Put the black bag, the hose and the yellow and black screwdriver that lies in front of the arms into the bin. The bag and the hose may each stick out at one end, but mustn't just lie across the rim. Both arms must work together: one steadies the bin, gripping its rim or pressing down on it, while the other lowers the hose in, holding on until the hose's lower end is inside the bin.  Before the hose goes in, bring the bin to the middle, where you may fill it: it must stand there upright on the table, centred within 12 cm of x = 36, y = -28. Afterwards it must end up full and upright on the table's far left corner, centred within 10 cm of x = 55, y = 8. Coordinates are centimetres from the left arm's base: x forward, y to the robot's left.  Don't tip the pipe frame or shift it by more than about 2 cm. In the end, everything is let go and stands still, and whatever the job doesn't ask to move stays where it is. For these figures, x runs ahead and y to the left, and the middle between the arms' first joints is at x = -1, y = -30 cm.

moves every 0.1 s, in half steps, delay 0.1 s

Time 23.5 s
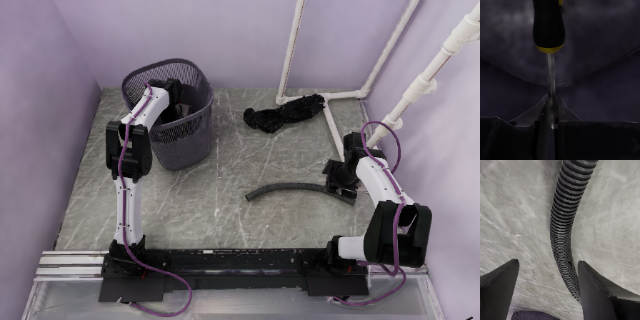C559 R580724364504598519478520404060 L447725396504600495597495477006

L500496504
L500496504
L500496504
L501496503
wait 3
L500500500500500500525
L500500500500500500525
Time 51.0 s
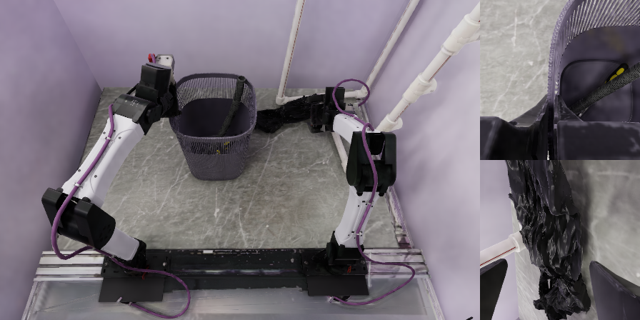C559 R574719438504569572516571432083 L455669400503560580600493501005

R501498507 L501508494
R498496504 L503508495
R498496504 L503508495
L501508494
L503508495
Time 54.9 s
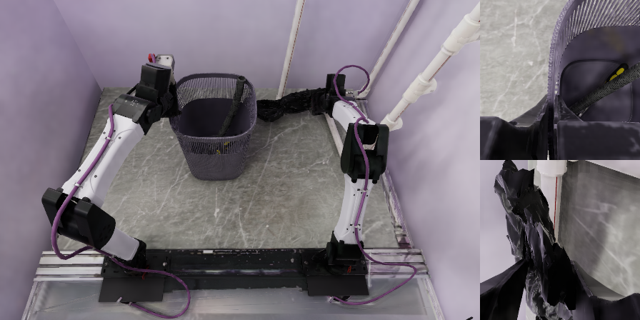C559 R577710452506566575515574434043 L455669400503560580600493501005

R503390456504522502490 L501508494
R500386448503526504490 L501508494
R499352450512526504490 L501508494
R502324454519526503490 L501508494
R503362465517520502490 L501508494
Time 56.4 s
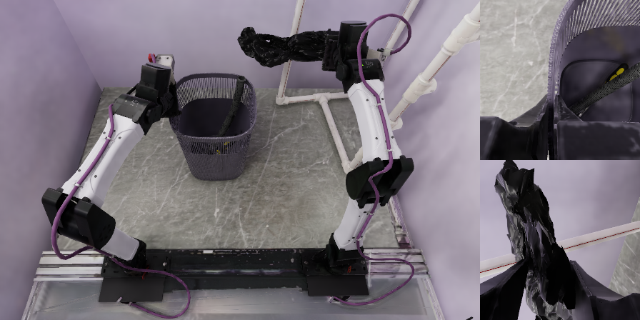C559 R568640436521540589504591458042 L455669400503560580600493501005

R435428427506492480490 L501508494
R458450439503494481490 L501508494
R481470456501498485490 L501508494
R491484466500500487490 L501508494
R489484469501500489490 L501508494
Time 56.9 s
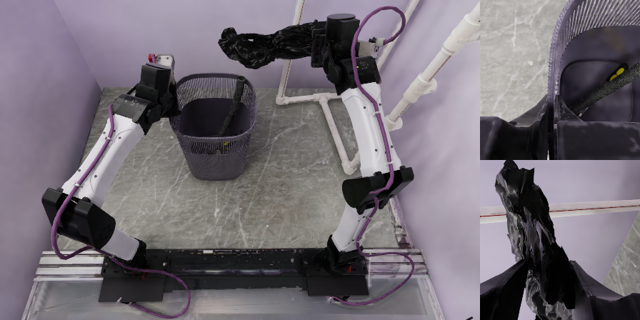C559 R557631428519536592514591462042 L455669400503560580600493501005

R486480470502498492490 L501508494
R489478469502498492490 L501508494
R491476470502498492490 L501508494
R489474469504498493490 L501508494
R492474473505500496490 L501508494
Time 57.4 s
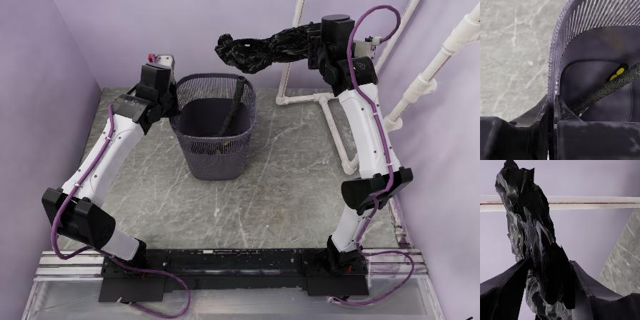C559 R554630426518535592518590461042 L455669400503560580600493501005

R497480476 L501508494
R502480479 L501508494
R504480480 L501508494
R503480481 L501508494
R503480481 L501508494
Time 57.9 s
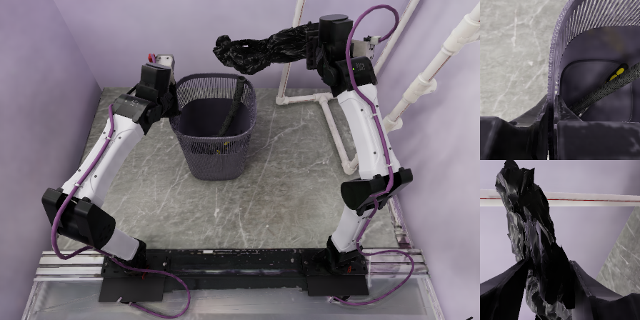C559 R553630425518535592519590461042 L455669400503560580600493501005

R502480483 L501508494
R502484488 L501508494
R501494494 L501508494
R499504502 L501508494
R497510505 L501508494
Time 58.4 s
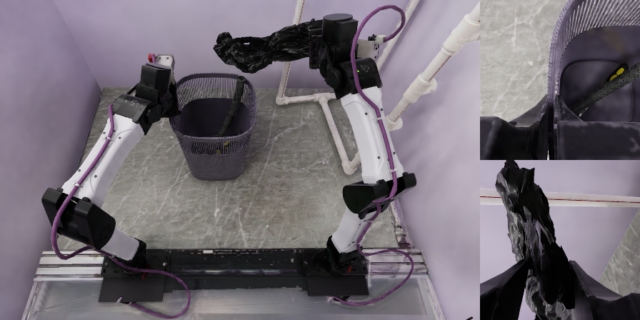C559 R554626422519533593519591464042 L455669400503560580600493501005

R497510505 L501508494
R497510505 L501508494
R497510505 L501508494
R497510505 L501508494
R497510505 L501508494
R497510505 L501508494
R497508505 L501508494
R497508505 L501508494
R497508505 L501508494
R497508505 L501508494
R498508504 L501508494
R498506504 L501508494
L501508494
L501508494
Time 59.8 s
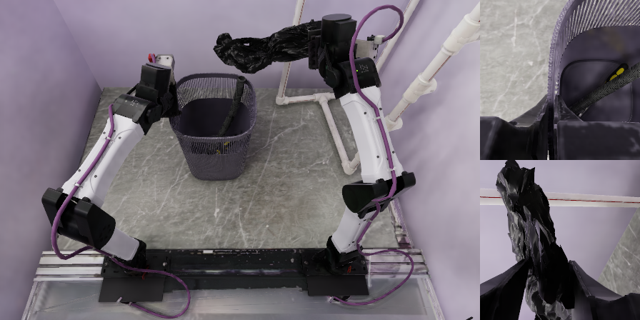C559 R554627423519533592519591463041 L455669400503560580600493501005

R479504489498494492490 L501508494
R459508478496490482490 L501508494
R436512466494484472490 L501508494
R429514458494484465490 L501508494
R453508461496488469490 L501508494
R456506463498492465490 L501508494
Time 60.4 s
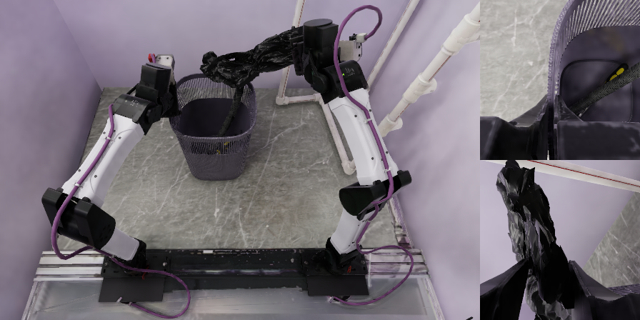C559 R539630418512534593536586464041 L455669400503560580600493501005

R457512466498494461490 L501508494
R462506469501494464490 L501508494
R453516473498494461490 L501508494
R456524481497496458490 L501508494
R462520487499498463490 L501508494
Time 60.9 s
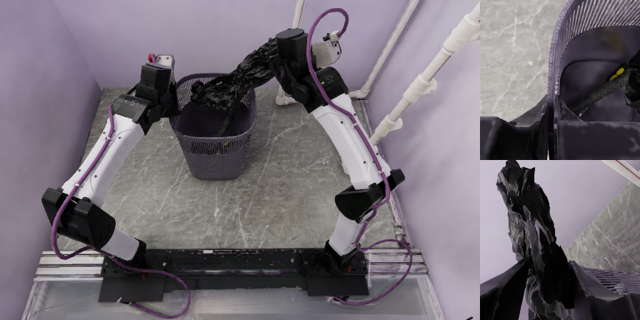C559 R528634412511534594556575466041 L455669400503560580600493501005

R453524486501496460490 L501508494
R456522485502496458490 L501508494
R470512489505498464490 L501508494
R463524489503498461490 L501508494
R461536493501498455490 L501508494
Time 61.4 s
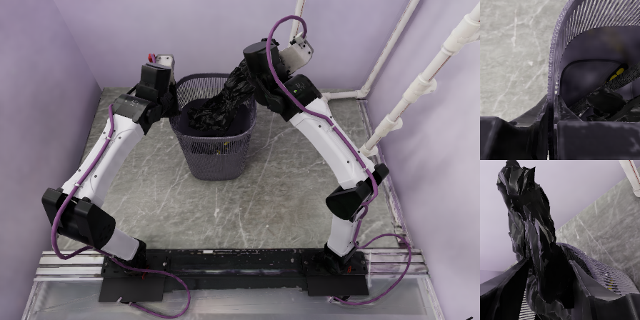C559 R515640408511533594575560471041 L455669400503560580600493501005

R472528497501500464490 L501508494
R469538495499498459490 L501508494
R472544494498498456490 L501508494
R470556493499498452490 L501508494
R462572491496496448490 L501508494
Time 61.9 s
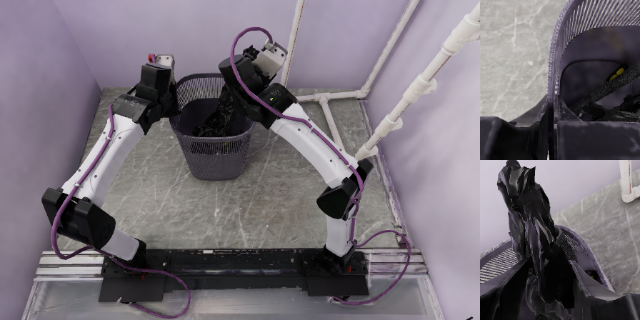C559 R506649406513531594589538475041 L455669400503560580600493501005

R477556497497500458490 L501508494
R488548501500504466490 L501508494
R498536504502506474490 L501508494
R501536503503506477490 L501508494
R498532504502506479490 L501508494
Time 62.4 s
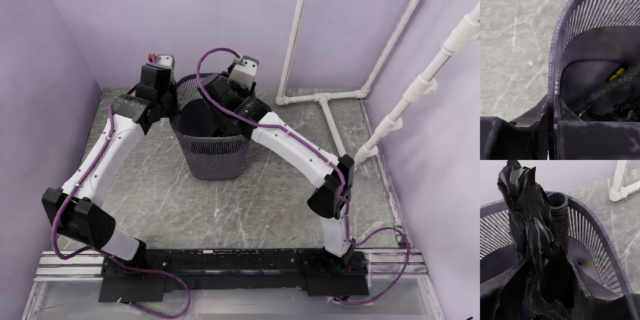C559 R500661405516532593596518477041 L455669400503560580600493501005

R496530503502506483490 L501508494
R498524504502506488490 L501508494
R501518503503506490490 L501508494
R503514504505508491490 L501508494
R503514504505508491490 L501508494
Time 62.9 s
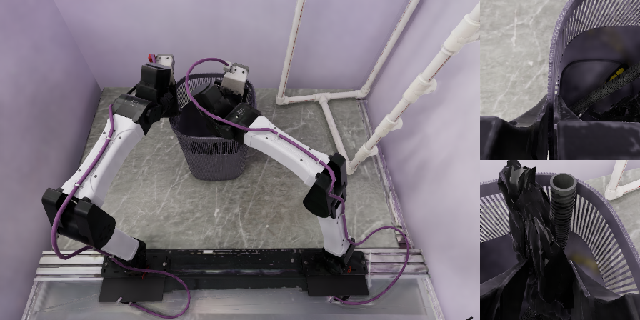C559 R498667405519531593597509478041 L455669400503560580600493501005

R502516501504506493490 L501508494
R502518501504506493490 L501508494
R504512500504506493490 L501508494
R505502503505506496490 L501508494
R508500502504506497490 L501508494
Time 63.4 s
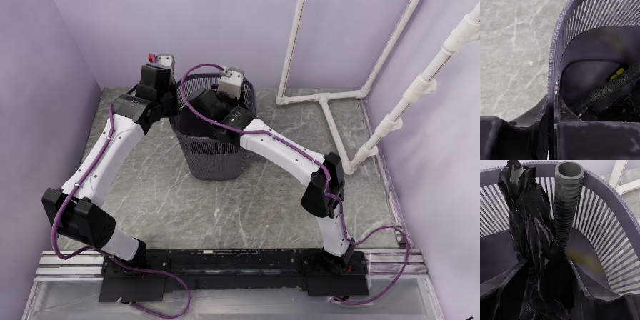C559 R497671405520530593597506478041 L455669400503560580600493501005

R510498503504506497490 L501508494
R511498501504506497490 L501508494
R511498501504506497490 L501508494
R509500500502506496490 L501508494
R506498501 L501508494
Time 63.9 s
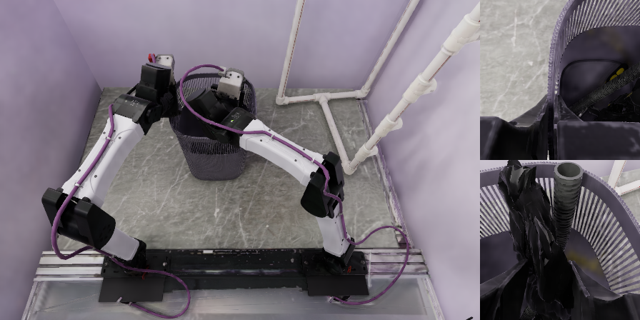C559 R497671405521529593597506476040 L455669400503560580600493501005

R504498500 L501508494
L501508494
R501496498 L501508494
R500496500 L501508494
R500496500 L501508494
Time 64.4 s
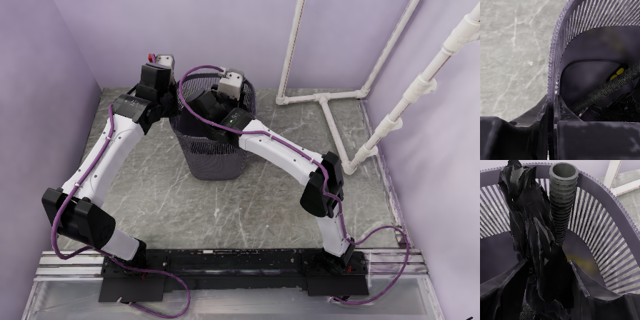C559 R498671405523529593597504475040 L455669400503560580600493501005

R498494499 L501508494
R498494499 L501508494
R497496501 L501508494
L501508494
L501508494
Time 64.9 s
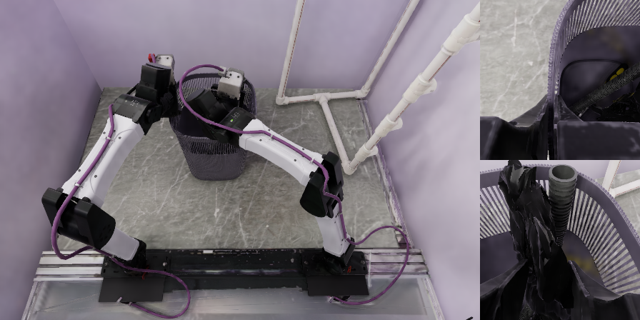C559 R498670405523529593597504475040 L455669400503560580600493501005

L501508494
R498500499501500503525 L501508494
R498500499501500503525 L501508494
R498500499501500503524 L501508494
L501508494
L501508494
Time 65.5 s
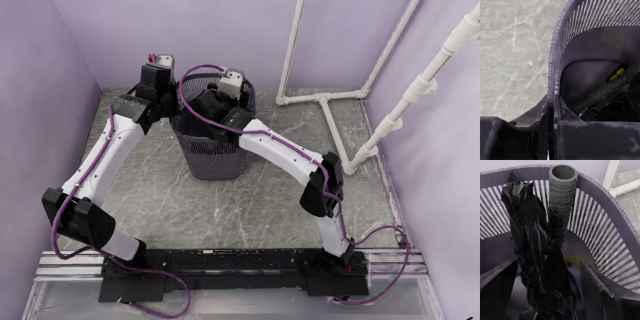C559 R498670405523529593597505475063 L455669400503560580600493501005

L501508494
L501508494
R494486481 L501508494
R491472461 L501508494
R498444453 L501508494
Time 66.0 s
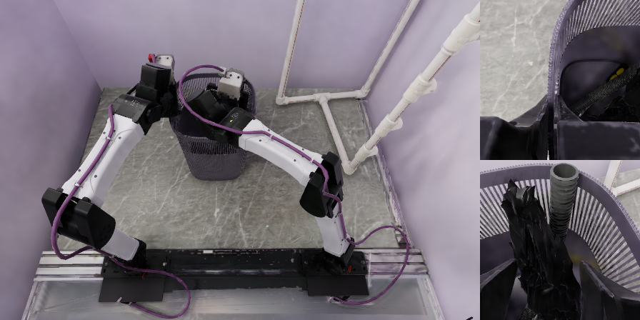C559 R497670404522529593597506475063 L455669400503560580600493501005

R510420456503500499500 L501508494
R524422467504502497500 L501508494
R541428479504504493500 L501508494
R549422481504502493500 L501508494
R551406480506500497500 L501508494
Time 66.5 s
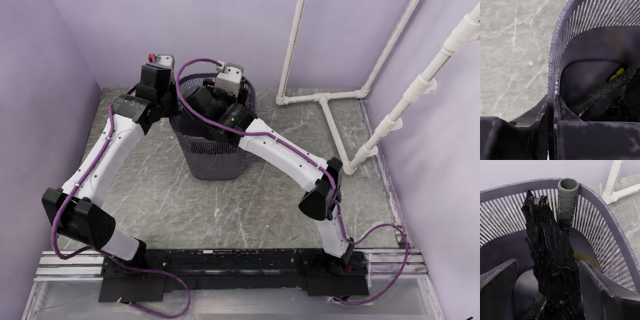C559 R496658398520527594597508477063 L455669400503560580600493501005

R570398492506502501500 L501508494
R588398501507504504500 L501508494
R593408509504504505500 L501508494
R599442527500506504500 L501508494
R593474538496506507500 L501508494
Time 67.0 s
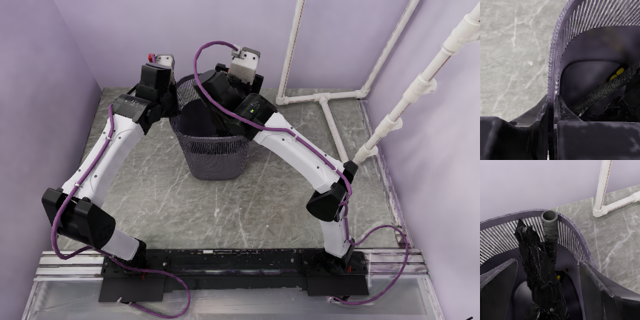C559 R507644399522524595596514474063 L455669400503560580600493501005

R585500545494504508500 L501508494
R580520549491504509500 L501508494
R573524550492504511500 L501508494
R560516541495502513500 L501508494
R557514537496500516500 L499486497
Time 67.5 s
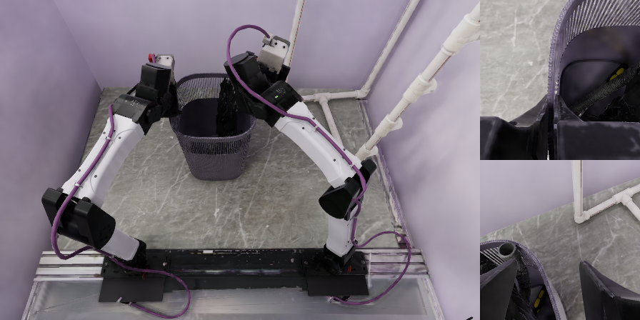C559 R523648409529530591593515466063 L455669400503560580600493501005

R556510534500500518500 L498464499499500497496
R541498524500500516500 L491446500500498496496
R526490514504498514500 L480432496501496494495
R505482503503496511500 L454428496504492493496
R501482498504494509500 L433426498507488495496
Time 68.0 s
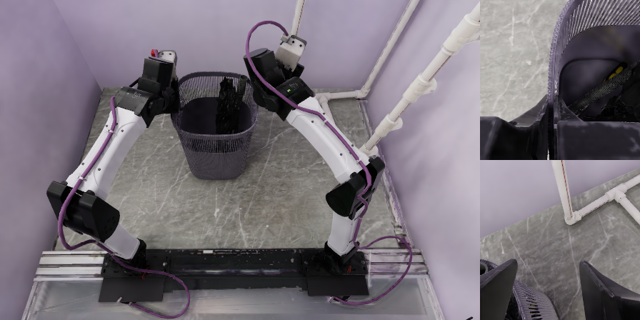C559 R530652414530533590591518463063 L456668402504564577600493500005

R504482497503496506500 L407428505512482495496
R505482496503496506500 L390428514516478495496
R505484496503498506500 L408428515520478497495
R505490496 L403426521522476498496
R504498500 L398424525522474501496
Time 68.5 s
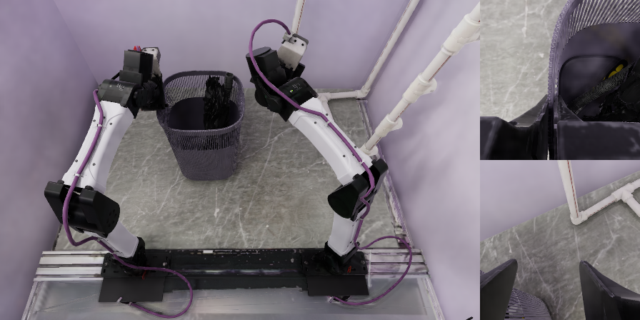C559 R530649413526532591591522466063 L444668402503568573599491505005

R503506504 L401424524524474501496
R502510505 L388424527526470502496
R502508505 L381424528526470502496
R501508503 L386424528526472502496
R499508502 L379424531527470505495
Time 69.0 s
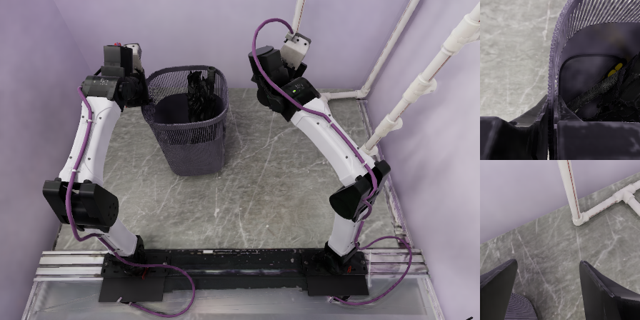C559 R530648413526532591591523466063 L430668406498569572599489513005

R499508502 L378424530527470505496
R499506502 L385422529526470507496
R499506502 L380422529526470507496
R499506502 L379422528526468507495
R499506502 L386422523526470507496
